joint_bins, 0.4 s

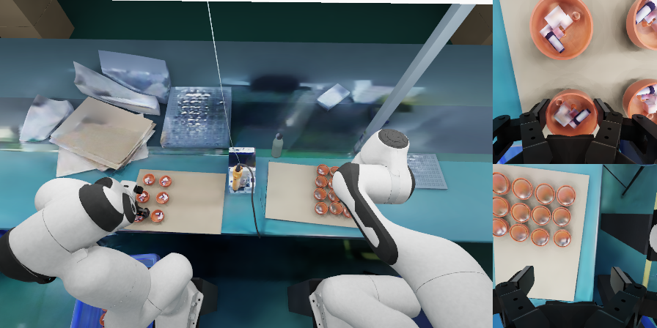R joints -1 -40 -1 -154 0 113 44, 325 -306 304, -2 2 -100, -100 0 2, 85. L joints 46 11 -10 -157 9 168 -9, 321 522 32, 0 1 -100, -14 -99 -1, 51. Camera -13 33 1141, 47 1 -88, 1 -100 0

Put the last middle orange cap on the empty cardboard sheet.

128 128 128 128 128 128 128 255 129 128 126 131 125 124 130 216
